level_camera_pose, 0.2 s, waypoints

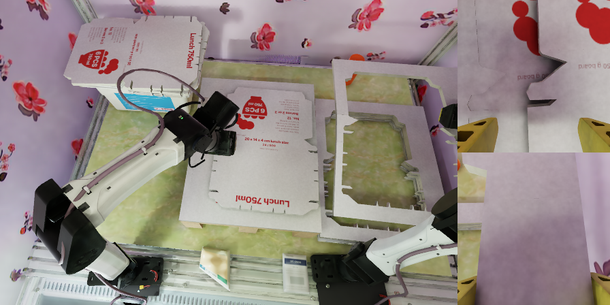R 610 606 380, 11 78 62, 99 -5 -11, 69. L -42 648 328, 14 90 41, 98 -8 -16, 57. Camera 803, -1 91 41, 100 2 0
R653652345511578562599495489069 L490662332514590541598492484057

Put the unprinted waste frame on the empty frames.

R651670342507582557599500488029 L493662334518588544598489483058
